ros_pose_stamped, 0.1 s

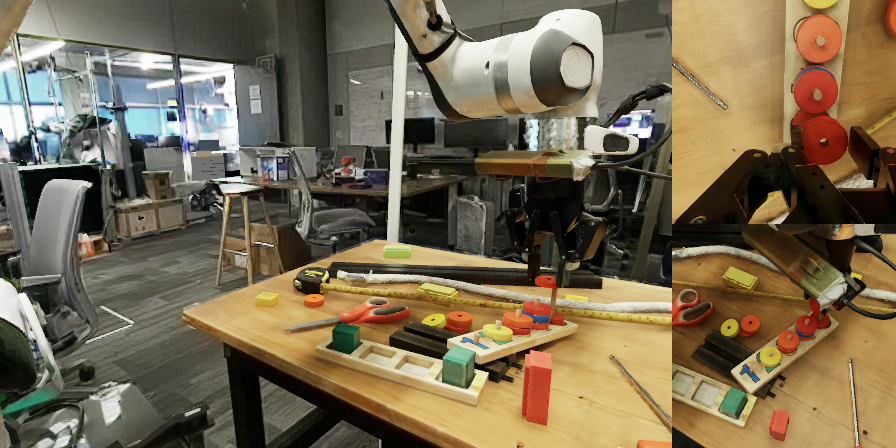R 663 -66 87, -7 -3 -100, 15 99 -4, 35. Camera 63 -305 298, 63 74 -22, 76 -65 -3
pose: {position: {x: 0.6627, y: -0.0657, z: 0.0871}, orientation: {x: -0.074, y: -0.996, z: 0.018, w: 0.035}}
gripper: {position: 0.0354}

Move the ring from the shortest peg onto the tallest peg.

pose: {position: {x: 0.6649, y: -0.0678, z: 0.0875}, orientation: {x: -0.071, y: -0.997, z: 0.014, w: 0.034}}
gripper: {position: 0.0000}
